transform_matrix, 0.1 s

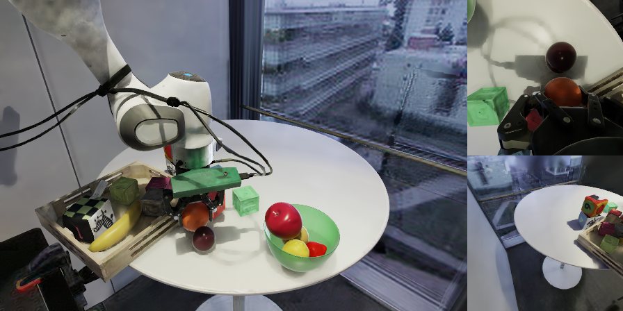R 471 -57 26, -3 1 -100, -91 41 3, 68. Camera 190 -490 483, 60 64 -48, 72 -69 0
matrix: -0.409 -0.912 -0.033 0.471 -0.912 0.409 0.008 -0.057 0.007 0.033 -0.999 0.026; gripper: 0.068

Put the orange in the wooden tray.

matrix: -0.395 -0.918 -0.035 0.467 -0.919 0.395 0.006 -0.056 0.009 0.035 -0.999 0.060; gripper: 0.028
